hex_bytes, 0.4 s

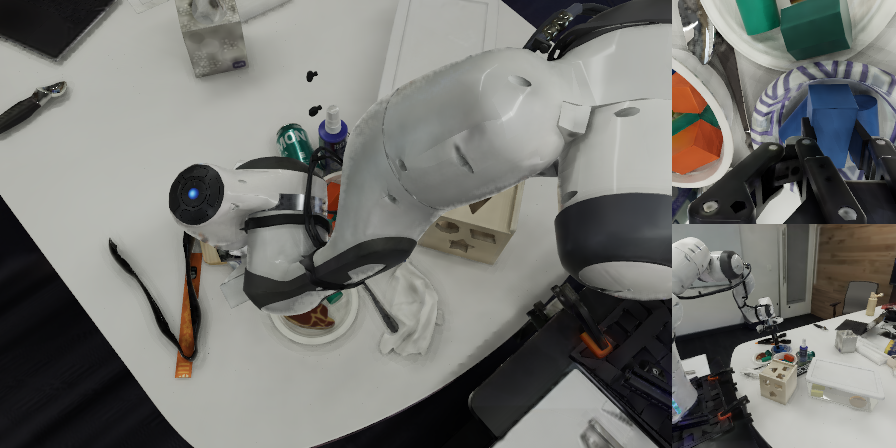R -108 857 396, 14 96 26, -91 22 -36, 29. Camera 918, 0 89 45, 100 0 0

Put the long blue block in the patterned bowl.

8007FE7FC7FF8077FC877
